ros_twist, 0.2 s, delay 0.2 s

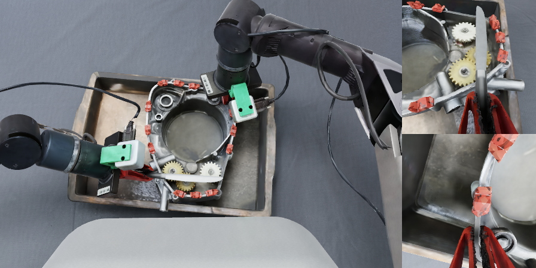R 502 -87 92, -12 -1 -99, -28 96 3, 4. L 338 74 123, -9 -78 -62, -100 8 4, 12. Camera 147 7 885, 33 -5 -94, -3 -100 4

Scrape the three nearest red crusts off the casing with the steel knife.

right_twist: {linear: {x: 0.000, y: 0.000, z: 0.000}, angular: {x: 0.00, y: 0.00, z: 0.00}}
right_gripper: {position: 0.000}
left_twist: {linear: {x: -0.002, y: -0.005, z: -0.030}, angular: {x: -0.04, y: 0.00, z: -0.03}}
left_gripper: {position: 0.000}
